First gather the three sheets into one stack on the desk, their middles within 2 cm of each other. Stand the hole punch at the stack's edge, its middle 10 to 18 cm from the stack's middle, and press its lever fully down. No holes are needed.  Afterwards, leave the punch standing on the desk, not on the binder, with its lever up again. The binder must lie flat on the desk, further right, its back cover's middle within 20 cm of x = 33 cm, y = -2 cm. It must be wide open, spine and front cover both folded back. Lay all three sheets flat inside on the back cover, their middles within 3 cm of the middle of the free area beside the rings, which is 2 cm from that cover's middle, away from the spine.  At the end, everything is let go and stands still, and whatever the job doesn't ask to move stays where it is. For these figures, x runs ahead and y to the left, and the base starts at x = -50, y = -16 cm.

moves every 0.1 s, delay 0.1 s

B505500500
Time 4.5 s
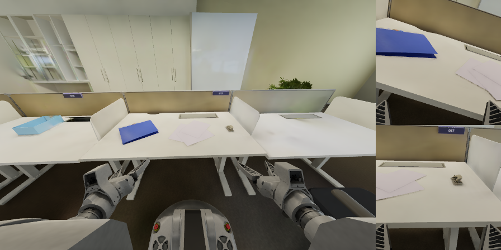C530 R574603338501534594600497499119e550563176 L436603337496535594594471515118e458563175 E500530

B510500500
B515500500
B519500501
B520500501
B521500501
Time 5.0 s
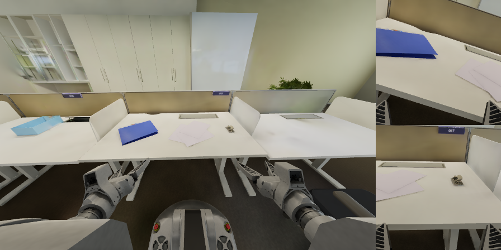C530 R576602339502534594600497499119e551562176 L438602339497535594595471514118e459562176 E500530

B521500501
B521500501
B522500501
B522500501
B522500501
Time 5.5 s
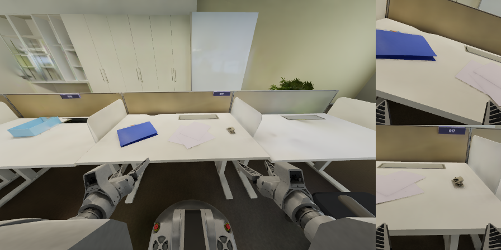C531 R576604339501534594600497500119e552564176 L438604338496535594594471515118e460565175 E500530

B521500501
B521500501
B521500501
B521500501
B521500501
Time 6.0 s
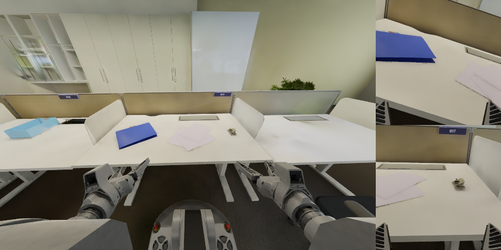C530 R578603337501534594600497500119e555563174 L441603335496535594594471515118e464563172 E500530

B521500501
B522500501
B522500502
B522500502
B522500501
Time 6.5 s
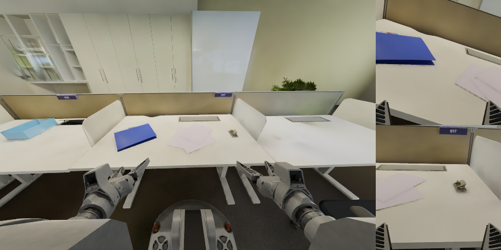C530 R576602342501534594600497500119e552562179 L438602341496535594594471515118e460563177 E500530

B521500501
B521500501
B521501501
B521501502
B521501502
